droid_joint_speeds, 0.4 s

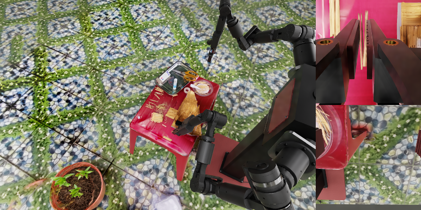R joints -70 61 125 -110 45 142 15, 438 -429 169, -2 2 -100, 2 -100 -2, 86. L joints 50 94 -51 -101 -10 109 -70, 438 171 56, 38 -1 -93, -2 -100 0, 7. Camera 305 681 1192, 24 -48 -85, -89 -46 1

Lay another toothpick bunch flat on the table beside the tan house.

[0.00, 0.00, 0.00, 0.00, 0.00, 0.00, 0.00, 0.00, 0.29, -0.03, 0.14, -0.08, 0.17, -0.16, -0.09, 0.98]
